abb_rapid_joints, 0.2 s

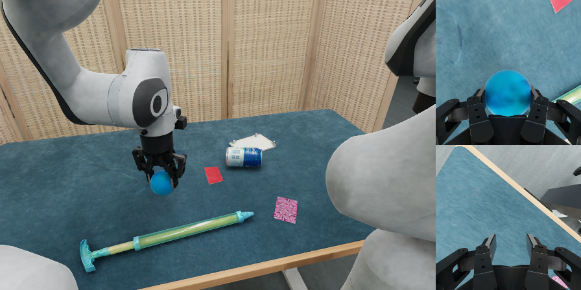R joints -33 -22 -17 -159 -10 137 55, 242 -530 184, -1 0 -100, -62 78 0, 42. L joints -21 6 -4 -145 1 150 -40, 410 55 92, -2 1 -100, -52 -86 0, 53. Camera -147 54 543, 82 -22 -53, -26 -97 0
T_ROB_R: MoveAbsJ [-33.0,-22.2,-17.2,-158.7,-10.0,137.0,55.1], vmax, fine, tool0;
T_ROB_R: g_MoveTo 41.9;
T_ROB_L: MoveAbsJ [-21.0,6.4,-4.4,-145.3,1.2,150.4,-40.3], vmax, fine, tool0;
T_ROB_L: g_MoveTo 53.0;

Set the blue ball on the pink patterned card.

T_ROB_R: g_MoveTo 42.1;
T_ROB_L: MoveAbsJ [-20.8,5.4,-4.4,-146.1,0.6,151.1,-39.1], vmax, fine, tool0;
T_ROB_L: g_MoveTo 12.8;
